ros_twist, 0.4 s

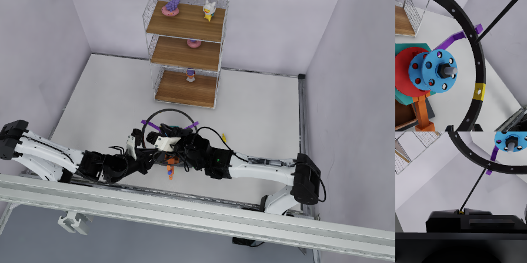R 152 9 341, 64 76 -13, -56 34 -75, 8. L 115 35 230, 70 -67 -25, -48 -70 52, 14. Camera -390 -180 1202, 53 7 -84, 15 -99 1

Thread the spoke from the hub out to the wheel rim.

right_twist: {linear: {x: 0.002, y: -0.003, z: -0.031}, angular: {x: -0.07, y: -0.02, z: 0.01}}
right_gripper: {position: 0.000}
left_twist: {linear: {x: 0.000, y: 0.000, z: -0.001}, angular: {x: 0.00, y: 0.00, z: 0.00}}
left_gripper: {position: 0.015}
